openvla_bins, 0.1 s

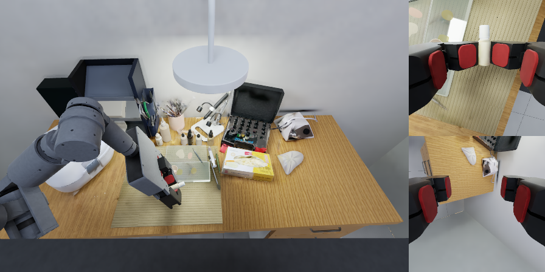R 506 22 346, 0 7 100, -3 -100 7, 106. L -112 194 739, 28 54 79, 27 75 -61, 2. Base. Head 0 50. Camera 758, 0 -65 -76

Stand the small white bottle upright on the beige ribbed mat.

128 128 128 128 128 128 255 128 128 128 128 128 128 0 128 128 130 128 128
